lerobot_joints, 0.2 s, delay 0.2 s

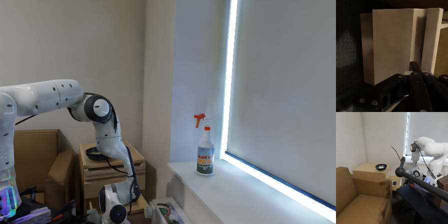R joints -16 80 -7 -102 109 118 -88, 476 -36 -215, 50 65 -58, 37 44 82, 0. Camera -379 -817 498, 89 45 -11, 46 -89 3
{"j1.pos": -15.6, "j2.pos": 79.5, "j3.pos": -7.4, "j4.pos": -101.6, "j5.pos": 109.3, "j6.pos": 118.3, "j7.pos": -88.4, "grip.pos": 0}

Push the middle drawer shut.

{"j1.pos": -15.5, "j2.pos": 80.3, "j3.pos": -7.7, "j4.pos": -101.0, "j5.pos": 111.2, "j6.pos": 117.6, "j7.pos": -89.9, "grip.pos": 0}
